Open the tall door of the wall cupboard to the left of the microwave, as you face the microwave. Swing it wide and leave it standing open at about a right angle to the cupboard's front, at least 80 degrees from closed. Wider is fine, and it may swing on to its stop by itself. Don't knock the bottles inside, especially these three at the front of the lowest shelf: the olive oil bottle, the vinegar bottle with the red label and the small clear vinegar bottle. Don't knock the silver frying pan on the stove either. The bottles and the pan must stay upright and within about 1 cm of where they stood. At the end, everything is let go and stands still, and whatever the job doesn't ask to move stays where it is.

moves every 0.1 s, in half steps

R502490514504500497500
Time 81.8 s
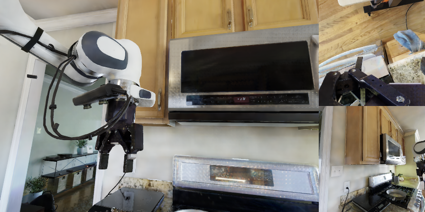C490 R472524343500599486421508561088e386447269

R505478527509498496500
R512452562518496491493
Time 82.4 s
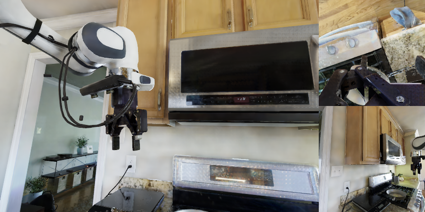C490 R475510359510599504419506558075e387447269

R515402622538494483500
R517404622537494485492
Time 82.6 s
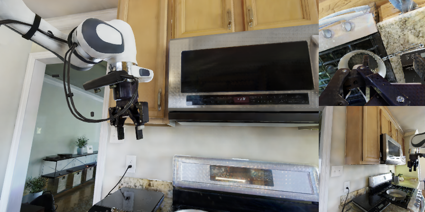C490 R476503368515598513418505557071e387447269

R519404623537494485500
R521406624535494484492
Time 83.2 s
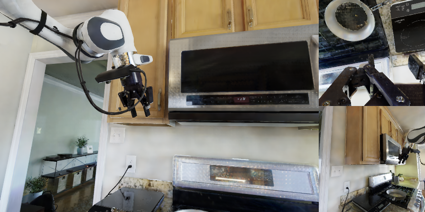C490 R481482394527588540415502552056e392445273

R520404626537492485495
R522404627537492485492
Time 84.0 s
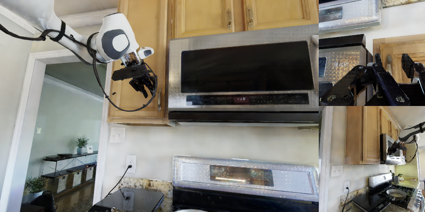C490 R486455428536562570411499546037e400443287

R518436585521492488500
R514460552513494491500
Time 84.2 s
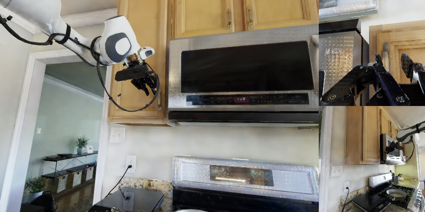C490 R487451434536557574411499545036e401442290

R510474529507496495500
R506484514504496497500
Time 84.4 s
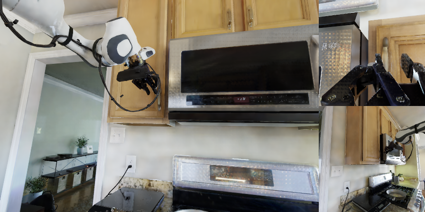C490 R487449436537556574410499545036e402442292

R504488506
R503490504
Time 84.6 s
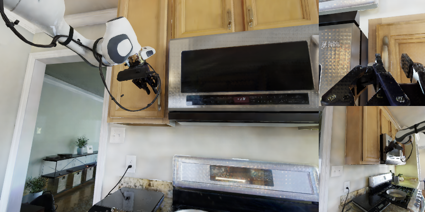C490 R487449436537555575410499544036e402442292

R503494504
R503496504
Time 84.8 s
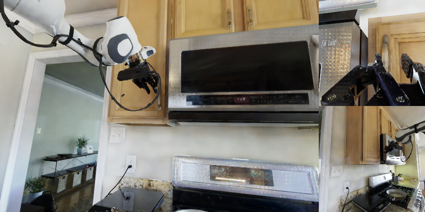C490 R488448436536555575410499544036e403442292

R503498504
hold
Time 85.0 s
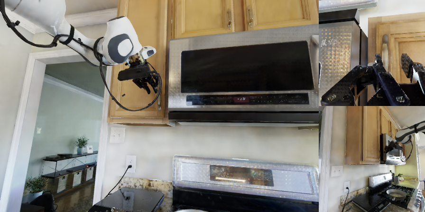C490 R488448437536555575410500543036e403442292

hold
hold
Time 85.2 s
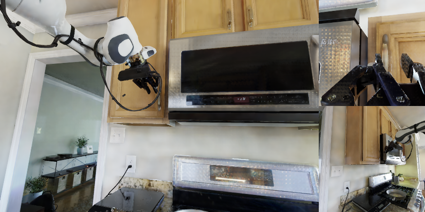C490 R488448437536555576410500543036e403442293

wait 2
R510510525
R522520551
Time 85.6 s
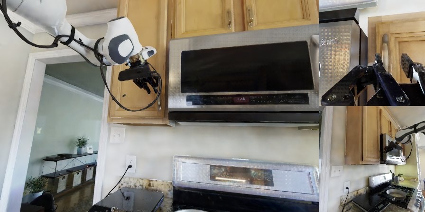C490 R488448438536555576410499543036e403442294

R524522555
R532526570
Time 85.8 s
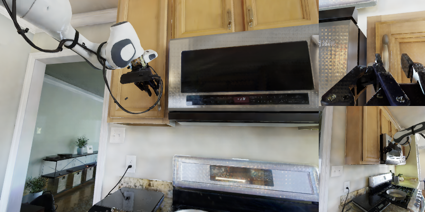C490 R490451442536555576410499543036e405443297

R538524577
R537516574
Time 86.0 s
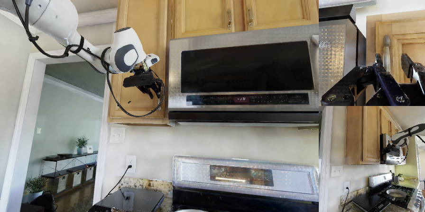C490 R492453447535555576410499543036e407443302

R535508569
R528500552
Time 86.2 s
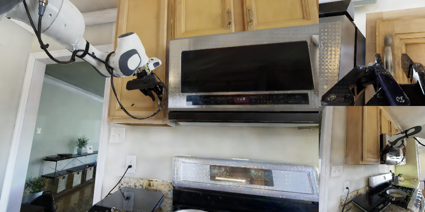C490 R494454452536555576410499543036e409444307

R522494538
R513492522501502498464
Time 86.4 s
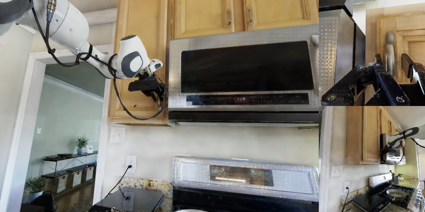C490 R496454455536555576410500543034e410445310

R506494510500502500464
R504496502500502500468
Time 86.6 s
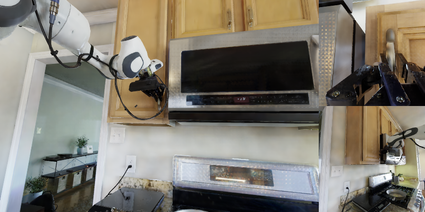C490 R496454456536554576410500543017e410445311

R503498499500502500479
R501498498499502502488
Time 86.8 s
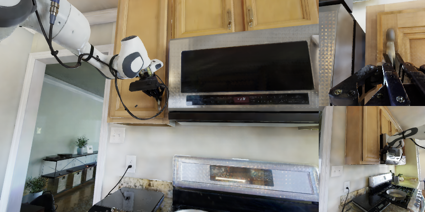C490 R496454456536554576410500543013e411445311

R501498498499502502488
R501498498499502502488
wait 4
R496498485499504502490
R493498474499508502490
R480498445500514500490
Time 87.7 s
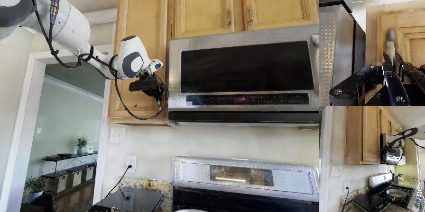C490 R496454455537555575410500545013e410445311

R469498420500520500490
R460500397500522500490
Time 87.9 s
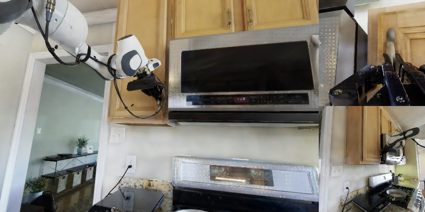C490 R495454452541555573413500549013e409444308

R448498385502522501490
R437498379503522499490
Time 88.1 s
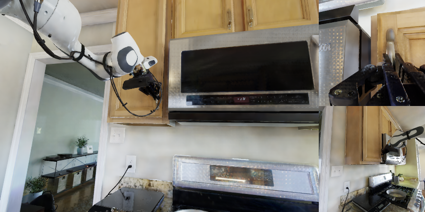C490 R493454447545556570416499554013e407443302

R433498379501522498490
R425498382502522496490
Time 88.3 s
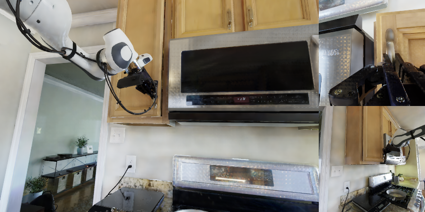C490 R489454440548556568419498559013e403442296

R419498384500522496490
R417498389500522496490
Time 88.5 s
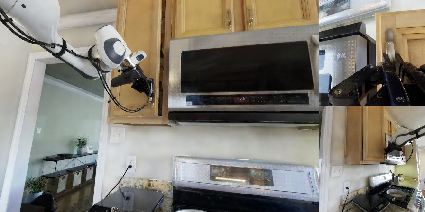C490 R485454434552556565423498564013e399442291

R411498396500522496490
R407498400500524496490
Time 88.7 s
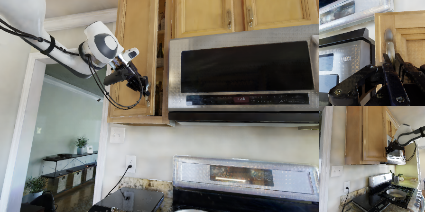C490 R480453428555556561427498568013e394443285

R406498406501522494490
R402498413501522494490
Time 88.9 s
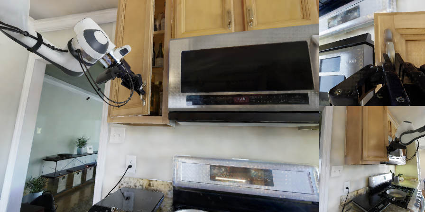C490 R475453423559557558431498572013e390444281

R398498418499522493490
R399498425499522493490
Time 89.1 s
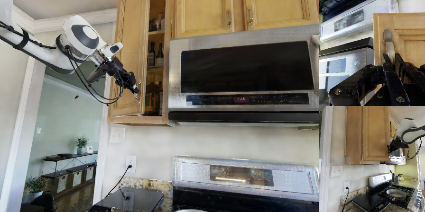C490 R468453418562557554435498576013e385446277

R395498432500524491490
R396498439500524491490
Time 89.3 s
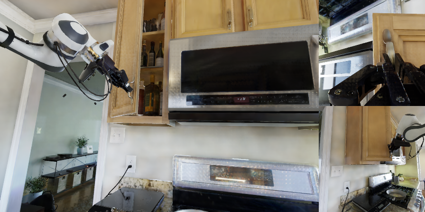C490 R462453414565558550440498580013e380447274

R398498445500522491490
R396498453500522491490
